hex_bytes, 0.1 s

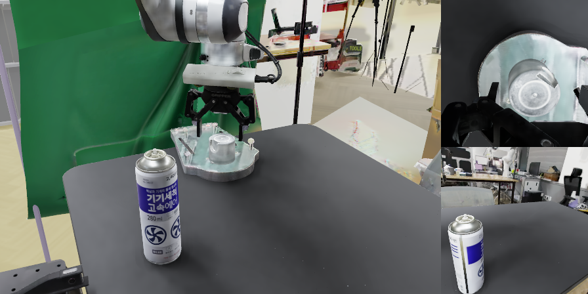R -1 366 804, -2 100 -2, -98 -2 18, 87. Camera 442, 0 43 90, 100 0 0

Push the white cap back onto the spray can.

7FE7FD829800800800000
